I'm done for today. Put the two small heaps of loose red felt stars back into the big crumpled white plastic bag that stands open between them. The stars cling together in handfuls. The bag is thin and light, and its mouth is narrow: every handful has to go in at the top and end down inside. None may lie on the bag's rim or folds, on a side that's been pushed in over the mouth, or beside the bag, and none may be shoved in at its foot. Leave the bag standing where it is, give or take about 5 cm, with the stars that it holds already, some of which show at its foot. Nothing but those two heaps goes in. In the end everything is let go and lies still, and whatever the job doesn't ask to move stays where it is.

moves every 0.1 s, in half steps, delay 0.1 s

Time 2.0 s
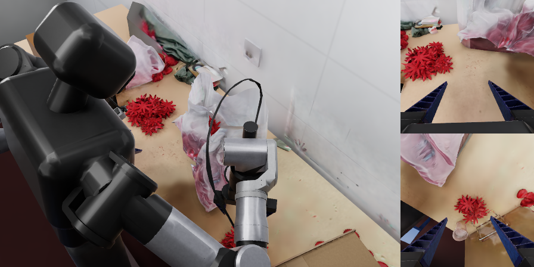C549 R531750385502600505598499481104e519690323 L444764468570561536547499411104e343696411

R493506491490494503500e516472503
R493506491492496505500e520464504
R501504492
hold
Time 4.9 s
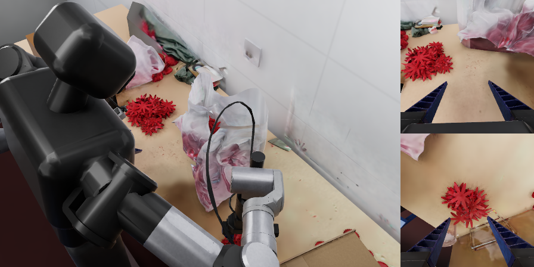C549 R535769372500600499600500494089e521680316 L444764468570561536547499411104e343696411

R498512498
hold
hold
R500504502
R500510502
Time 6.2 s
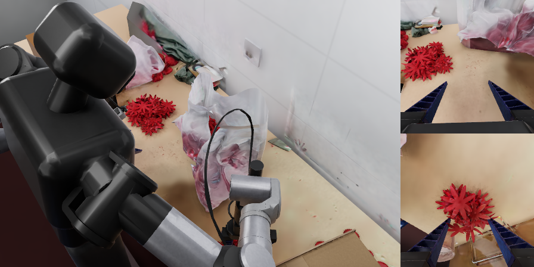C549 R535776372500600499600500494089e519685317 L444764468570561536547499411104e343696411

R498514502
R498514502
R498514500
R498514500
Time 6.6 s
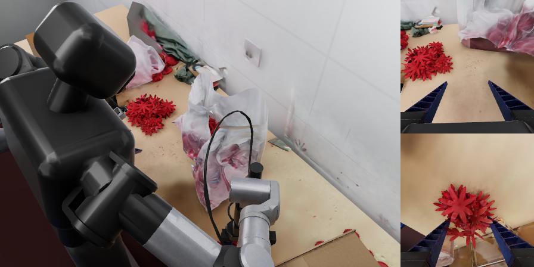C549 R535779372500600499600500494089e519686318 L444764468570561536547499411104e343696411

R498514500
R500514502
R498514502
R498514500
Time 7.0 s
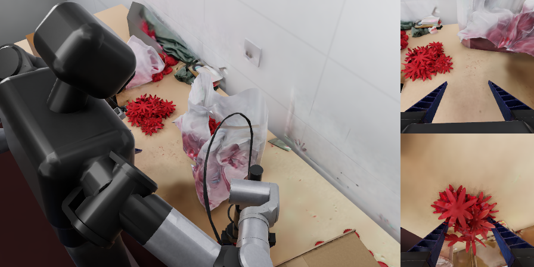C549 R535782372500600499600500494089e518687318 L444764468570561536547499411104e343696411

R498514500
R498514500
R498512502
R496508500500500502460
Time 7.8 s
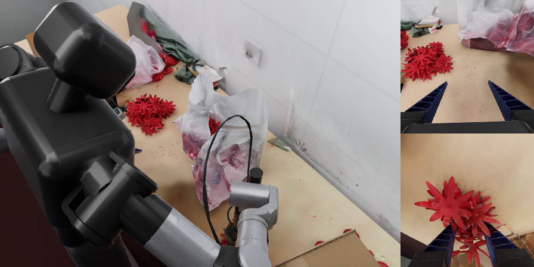C549 R534784372499600499600501494053e518689319 L444764468570561536547499411104e343696411

R500500500500500500460
R500500502500500500460
R500478502
R500456502
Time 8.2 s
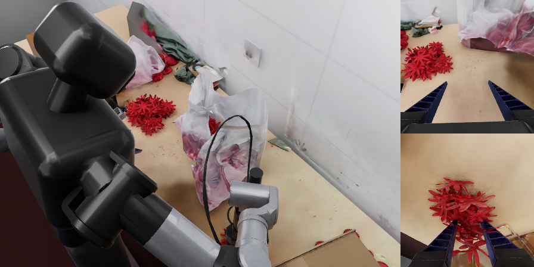C549 R534784372499600499600501494051e518688319 L444764468570561536547499411104e343696411

R502442504502500500460
R502442504502500500460
R502464504500500498460
R502486504500498498460
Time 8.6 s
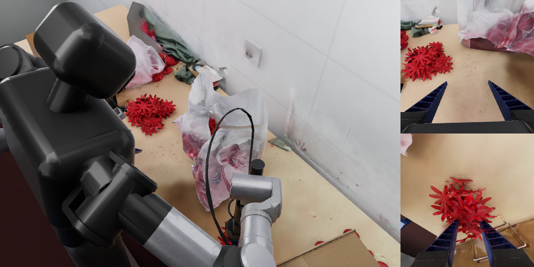C549 R534774372498600499600502494048e520684317 L444764468570561536547499411104e343696411

hold
hold
hold
R500480500
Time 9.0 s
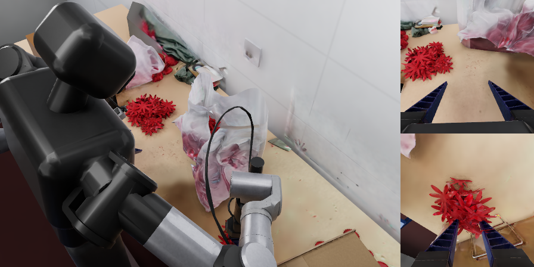C549 R534773372499600499600501494047e520683317 L444764468570561536547499411104e343696411

R500460500
R504448504
R502448504
R502448502
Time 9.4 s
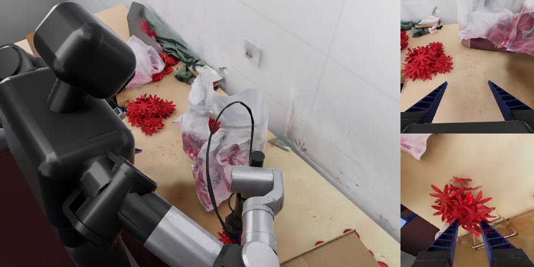C549 R534766372499600499600501494047e521680316 L444764468570561536547499411104e343696411

R502450502
R502470504
R502488504
hold
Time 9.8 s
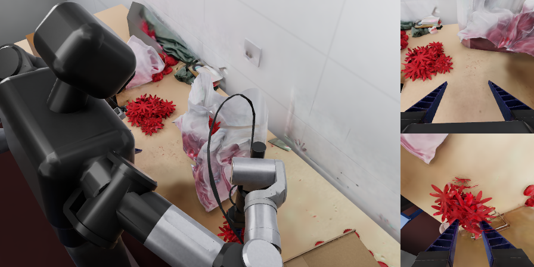C549 R534759372499600499600501495046e522676316 L444764468570561536547499411104e343696411

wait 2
R539502514
R577506529
R594508536
R591508534
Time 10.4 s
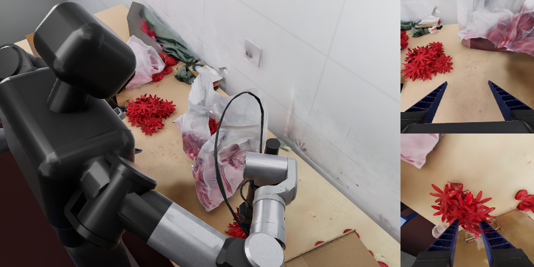C549 R544759376499600499600501496046e524677321 L444764468570561536547499411104e343696411

R591514534
R589522534
R566538524
R545550514
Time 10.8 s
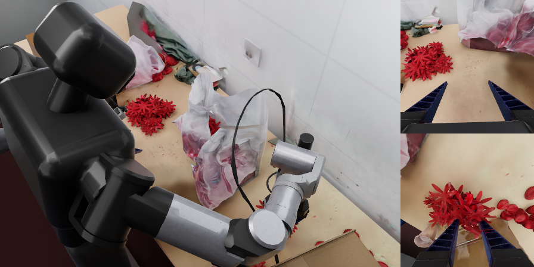C549 R562762384499600499600501495046e526680335 L444764468570561536547499411104e343696411

R524560504
R514560503
R508562501
R506564501
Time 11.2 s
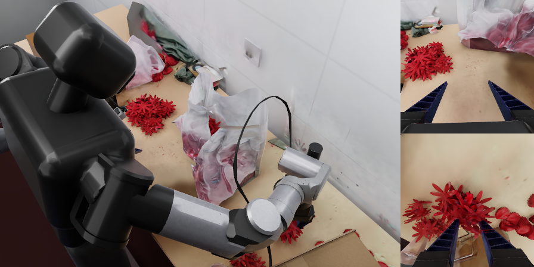C549 R567774385499600499600501495045e526685343 L444764468570561536547499411104e343696411

R504538500
R502512496
hold
hold
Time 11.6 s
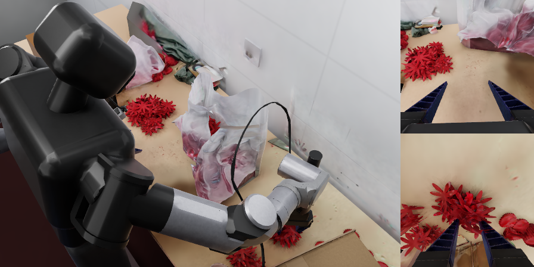C549 R567780385499600499600501494045e524687347 L444764468570561536547499411104e343696411

R500506500
R500512500
R498510498
R498510498
R500514498
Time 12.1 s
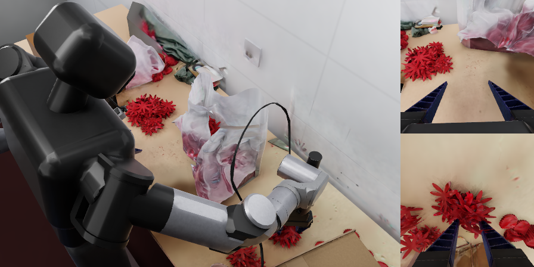C549 R568781385499600499600501494045e524688348 L444764468570561536547499411104e343696411

R500512498
R500500500
R500500500
hold
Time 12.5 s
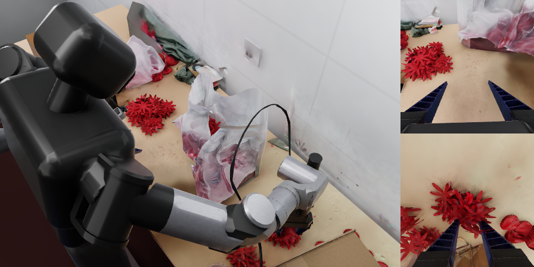C549 R568782385499600499600501494045e524688348 L444764468570561536547499411104e343696411

hold
R500502500500500500531
R500502498500500500531
R498502500500500500526
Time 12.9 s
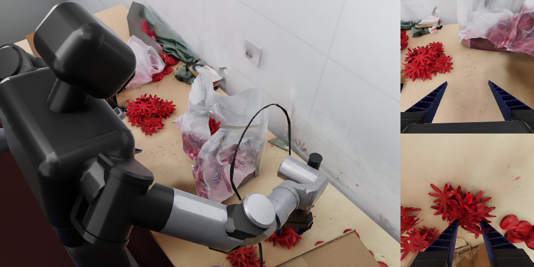C549 R568782385499600499600501494059e524688348 L444764468570561536547499411104e343696411

R498502500500500500506
hold
hold
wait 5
R497472508500504500529
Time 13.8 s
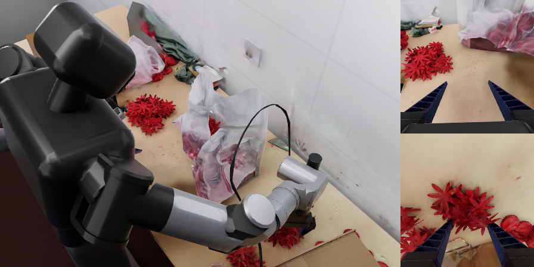C549 R568783385499600499600501494075e524688348 L444764468570561536547499411104e343696411

R492444519500508500529
R494430527502508500517
R493430531502506500500
R492430527502508498500
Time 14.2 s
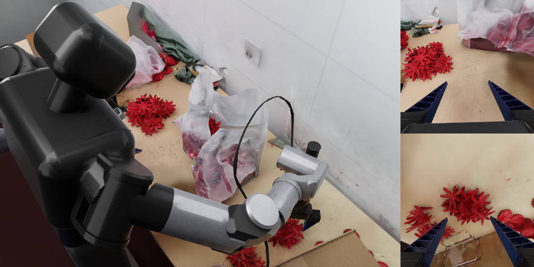C549 R566773388499600498599501489103e526685346 L444764468570561536547499411104e343696411

R493428529502508498500
R497456516
R501484510
hold
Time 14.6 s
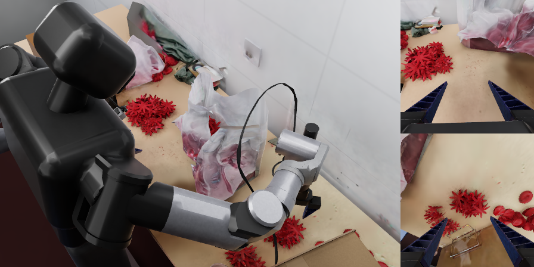C549 R565762392500600499599500485103e527681346 L444764468570561536547499411104e343696411

hold
R505520493
R509544487
R508558483500500502500
R510558483
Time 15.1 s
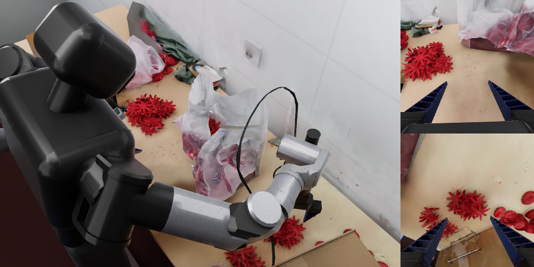C549 R566768391500600500599500485103e526683346 L444764468570561536547499411104e343696411

R507534489
R499510494
R500500502
hold
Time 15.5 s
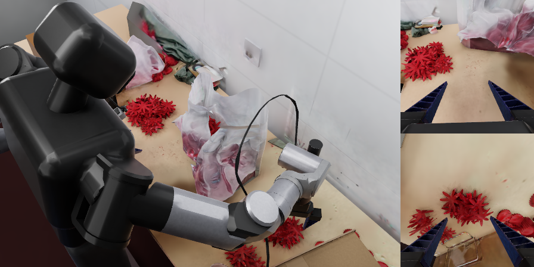C549 R567774389499600500599501485103e525685348 L444764468570561536547499411104e343696411

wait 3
R502504500
R502508500
R500512500
R498514500
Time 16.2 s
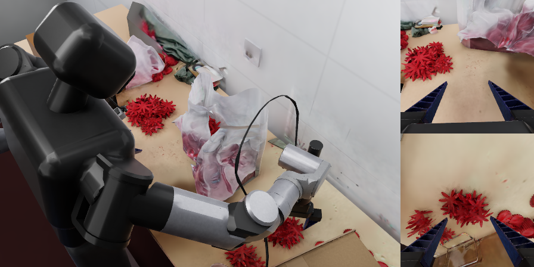C549 R567775390499600500599501485103e525685349 L444764468570561536547499411104e343696411

R500514500
R500514498
R500512498
R500512498
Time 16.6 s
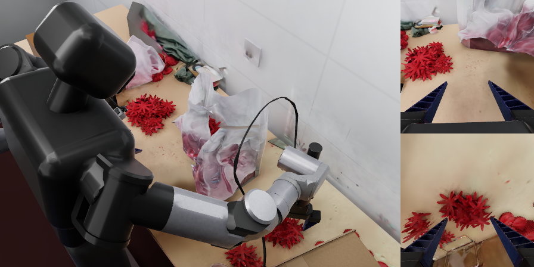C549 R567777390499600500599501485103e525686350 L444764468570561536547499411104e343696411

R500514498
R498514498
R498514498
R500514498
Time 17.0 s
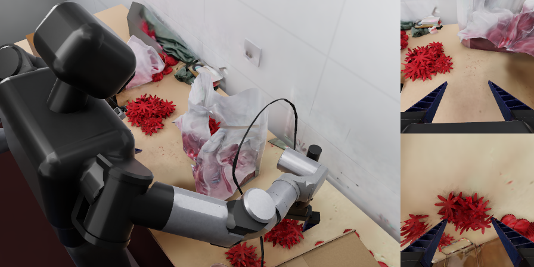C549 R567779390499600500599501485103e524687351 L444764468570561536547499411104e343696411

R500514498
R500512498
R500512500
R500512500
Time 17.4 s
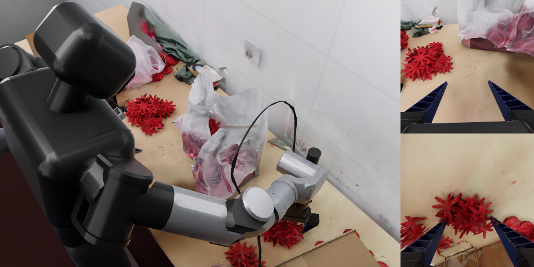C549 R567782390499600500599501485103e523688352 L444764468570561536547499411104e343696411

R500512500
R502512498
R500512498
R500512500
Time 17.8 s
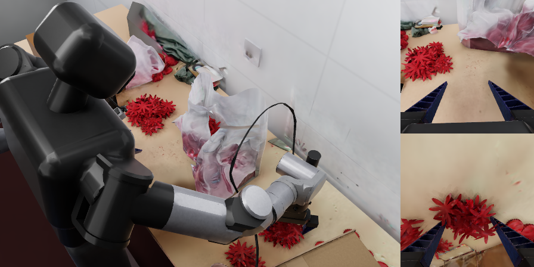C549 R567785390499600500599501485103e523689354 L444764468570561536547499411104e343696411

R500510500
R500508498
R500508498
R500500500
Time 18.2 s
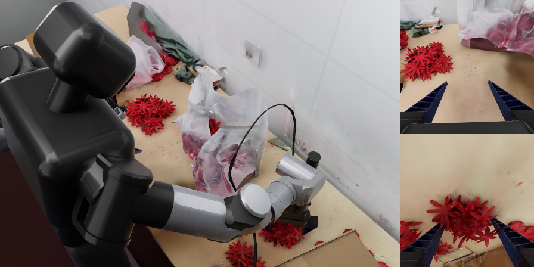C549 R568786390499600500599501485103e522689355 L444764468570561536547499411104e343696411

hold
hold
hold
R500502498500500500460
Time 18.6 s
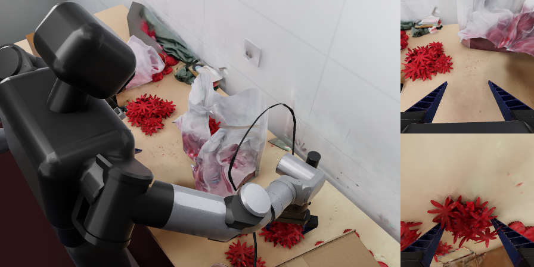C549 R568786390499600500599501485103e522689355 L444764468570561536547499411104e343696411

R500500498500500500460
R500500498500500500460
R500500498500500500460
R500500498500500500460
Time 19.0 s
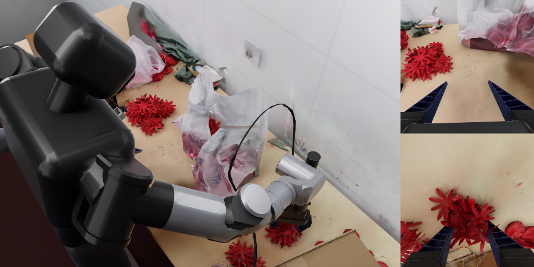C549 R568786390499600500599501485063e522689355 L444764468570561536547499411104e343696411

R500500500500500500460
R500500500500500500460
R500500500500500500460
hold
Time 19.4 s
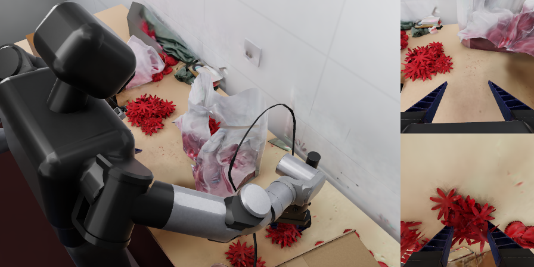C549 R568786390499600500599501485062e523689354 L444764468570561536547499411104e343696411

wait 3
R500478500
R500456500
R502444504
R501444506
R502466504
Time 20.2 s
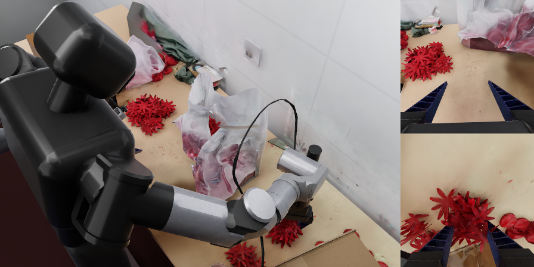C549 R567778389499600499599501485062e524687351 L444764468570561536547499411104e343696411

R503486506
R500498504
hold
hold
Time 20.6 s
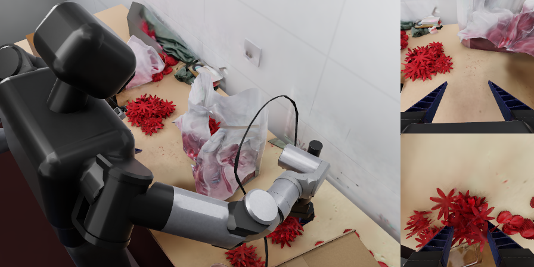C549 R568775390499600500599501485062e525685348 L444764468570561536547499411104e344698412

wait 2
R500460502 L513474537495496507500
R500422502 L527448574489494513500
R505402506 L543422596493494511500
R499406506 L543424596493492513500
R485404515502496498490 L532442583489490515500
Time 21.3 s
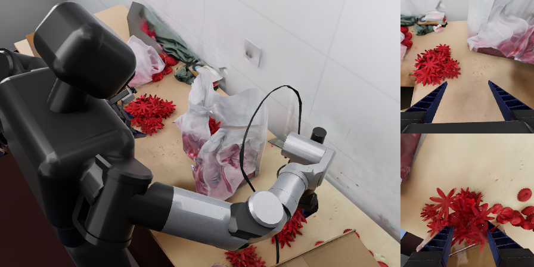C549 R567760390499600500599501485062e528679345 L448756481561572533551496414104e350708427

R474400522504492498490 L519460571488490517500e575536640
R457398538508486497490 L507482552484488524500e574516628
R446400545510484495490 L501490538480486526500
R438402552512480495490 L501494530478486526500
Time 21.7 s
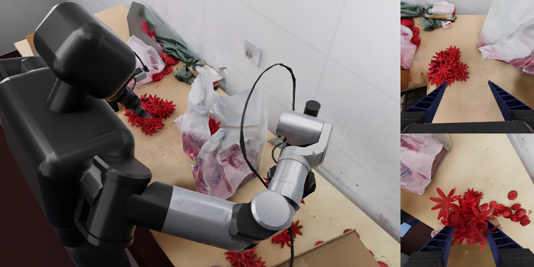C549 R560740395500600503600500490062e530672341 L451750493546584528559495420104e365715453

R436404552510480495490e510446499 L499498530480486526500
R436404552510482495490e509438507 L499500530480486526500e555460597
R438404550509480493490 L495502529478486528500e533428613
R439410554509480493490 L489504531479486530500
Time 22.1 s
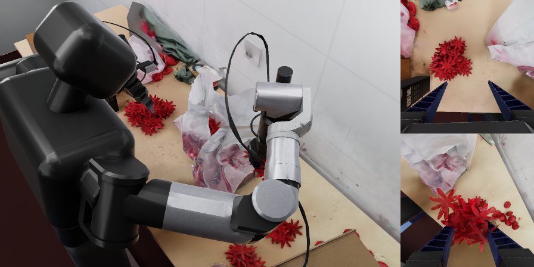C549 R547720406502599511600498503061e531662342 L450750498527595517568494427104e379711472

R438412566510480495490 L491506529479486530500
R442432588510480495490e498452560 L493506529478486528500e545428570
R449448603512480495490e492454569 L491504531478484528500e547430558
R460472610510482495490 L494502521488490517500
